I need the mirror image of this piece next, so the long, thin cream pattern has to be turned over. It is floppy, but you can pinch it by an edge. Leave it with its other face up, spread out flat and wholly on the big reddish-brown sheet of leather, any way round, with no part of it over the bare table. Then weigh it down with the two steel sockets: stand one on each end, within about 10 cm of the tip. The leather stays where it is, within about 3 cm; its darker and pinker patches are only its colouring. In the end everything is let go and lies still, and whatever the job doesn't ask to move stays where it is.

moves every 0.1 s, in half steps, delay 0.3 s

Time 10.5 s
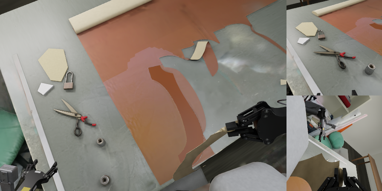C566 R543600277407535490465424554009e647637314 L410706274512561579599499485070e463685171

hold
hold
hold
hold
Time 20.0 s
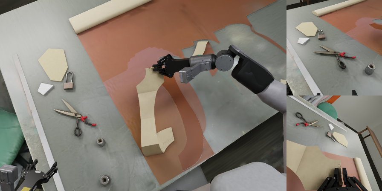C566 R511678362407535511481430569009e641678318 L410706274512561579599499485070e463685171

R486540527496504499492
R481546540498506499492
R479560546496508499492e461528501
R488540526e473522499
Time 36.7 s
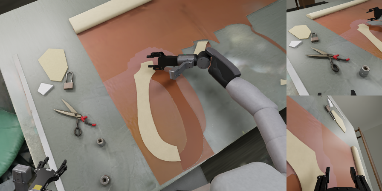C566 R508717395405527515485417554045e615684320 L420710278517555582598499480066e467690168

R520484497 L543524511505506498500
R527484497 L544518514507506498500
R538480495 L555522518510508497500e517504489
R550474497 L567530520510508495500e517504487
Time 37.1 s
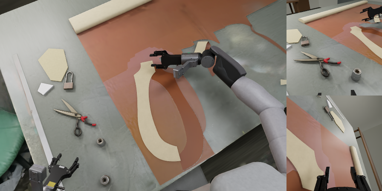C566 R512713395405527515485417553046e622684320 L430716281522551583597500475066e471690165

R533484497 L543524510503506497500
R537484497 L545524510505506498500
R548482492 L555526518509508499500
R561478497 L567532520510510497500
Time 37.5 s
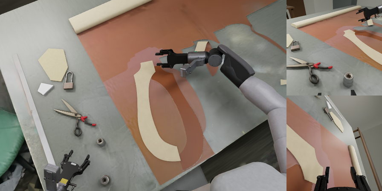C566 R520709394405527515485417553046e630683319 L440720284526546585596500471066e474692164

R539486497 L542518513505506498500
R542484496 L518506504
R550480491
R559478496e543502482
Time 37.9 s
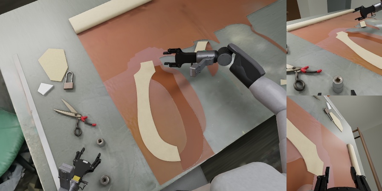C566 R529706393405527515485417553046e638682318 L450725287531541586594500466066e476694163

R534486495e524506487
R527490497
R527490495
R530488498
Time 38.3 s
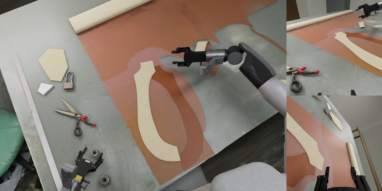C566 R538702391405527515485417553046e645681315 L450725287531541586594500466066e477694163

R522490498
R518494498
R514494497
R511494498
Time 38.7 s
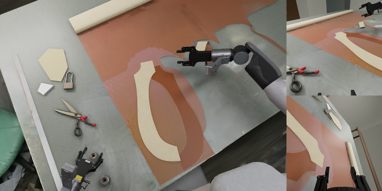C566 R543700391405527515485417554046e649680314 L450725287531541586594500466066e477694163

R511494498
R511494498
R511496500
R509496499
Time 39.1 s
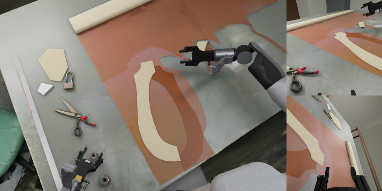C566 R545699390405527515485417554046e651680313 L450725287531541586594500466066e477694163

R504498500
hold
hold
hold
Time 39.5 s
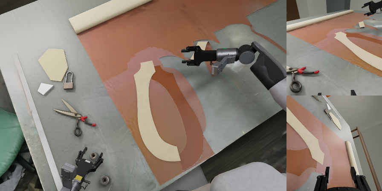C566 R547699390405527515485417554046e652680312 L450725287531541586594500466066e477694163

L497520497
L496538492503500499500
L496544492
L497540497
L498530499
L498524499
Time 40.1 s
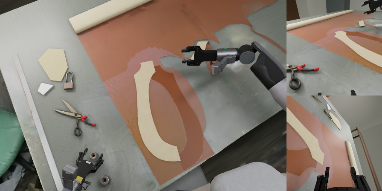C566 R547699390405527515485417553046e652680312 L450731286531540586594501466066e477695164

L498514499500500500460
L498504499500500500460
L498500499500500500467
L498500499500500500486
